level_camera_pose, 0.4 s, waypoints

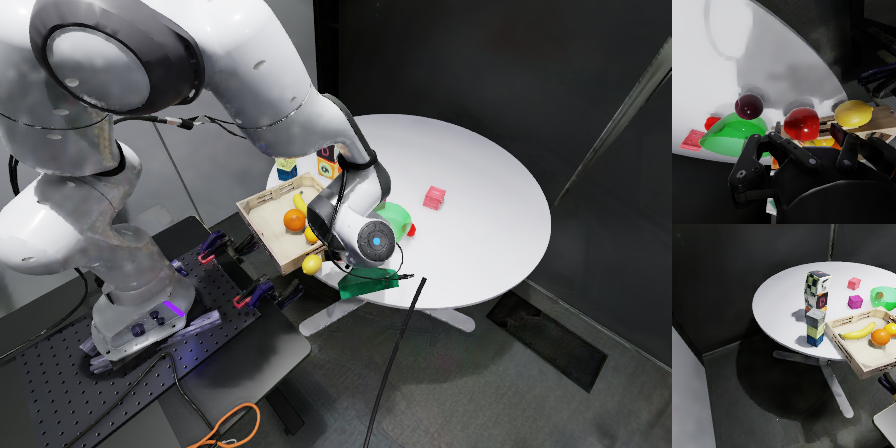R 28 694 509, -12 84 53, -98 0 -22, 86. Camera 758, 0 75 67, 100 0 0
R507673377488584553402500478086

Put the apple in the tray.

R507673379488584553403501477086
